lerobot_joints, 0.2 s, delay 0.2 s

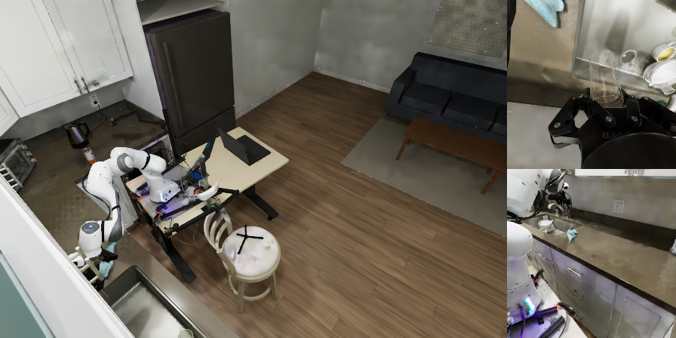R joints 23 43 34 -72 -43 131 42, 604 588 183, 41 19 -89, -44 90 0, 65. Camera 423 1527 1480, -49 -55 -67, -74 67 0
{"j1.pos": 23.1, "j2.pos": 43.4, "j3.pos": 34.3, "j4.pos": -71.7, "j5.pos": -42.7, "j6.pos": 130.6, "j7.pos": 42.0, "grip.pos": 75}

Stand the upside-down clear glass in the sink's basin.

{"j1.pos": 27.2, "j2.pos": 54.8, "j3.pos": 29.5, "j4.pos": -65.2, "j5.pos": -45.9, "j6.pos": 136.6, "j7.pos": 43.3, "grip.pos": 46}
